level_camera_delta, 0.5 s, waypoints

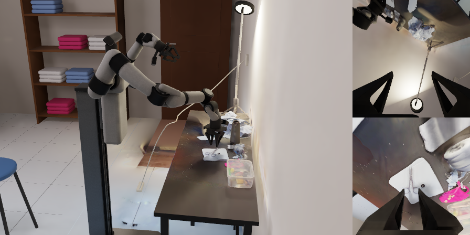R 192 754 1681, -1 100 -1, 82 1 -58, 31. L -1 387 2015, 80 59 -8, -21 40 89, 89. Camera 807, 0 34 94, 100 0 0

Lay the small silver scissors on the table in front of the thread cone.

R501525505501498499501
